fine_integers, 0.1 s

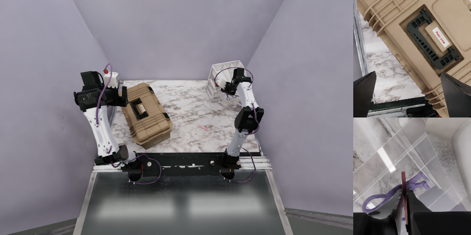R 482 -364 172, 47 14 -87, 85 -34 40, 5. L 269 339 371, 70 -12 -71, -17 -99 0, 86. Camera -173 42 953, 49 -2 -87, -2 -100 1
48152,-36388,17182,23370,16940,7191,514,26861,33883,37149,28359,-2405,11748,8636

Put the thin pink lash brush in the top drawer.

48337,-35931,18136,22929,17109,7628,0,26847,33874,37134,28365,-2401,11727,8700
